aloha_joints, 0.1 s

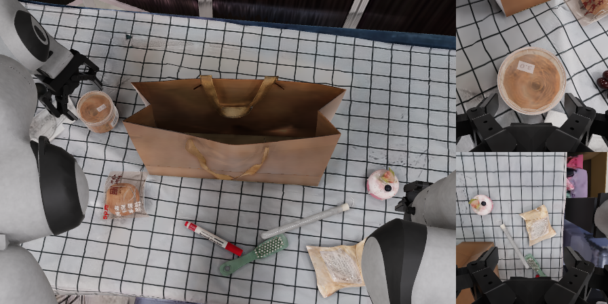R joints -1 -41 0 -155 1 112 45, 320 -253 297, -4 2 -100, -100 2 4, 85. L joints 8 41 14 -93 -27 111 108, 583 399 58, -21 -38 -90, -89 46 1, 85. Camera 187 18 1095, 29 4 -96, 12 -99 0
[0.147, 0.719, 0.240, -1.630, -0.472, 1.936, 1.881, 1.00, -0.020, -0.708, -0.005, -2.698, 0.013, 1.954, 0.784, 1.00]

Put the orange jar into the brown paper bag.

[0.139, 0.706, 0.241, -1.662, -0.476, 1.979, 1.885, 1.00, -0.020, -0.708, -0.005, -2.698, 0.013, 1.954, 0.784, 1.00]
